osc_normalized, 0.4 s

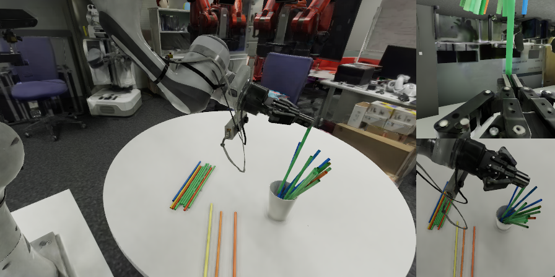R 617 -263 343, 33 -91 -24, 94 34 0, 6. Camera 132 -418 545, 61 62 -49, 72 -69 2

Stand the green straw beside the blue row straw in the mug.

[0.000, -0.010, -0.255, 0.000, 0.000, 0.000, 1.00]
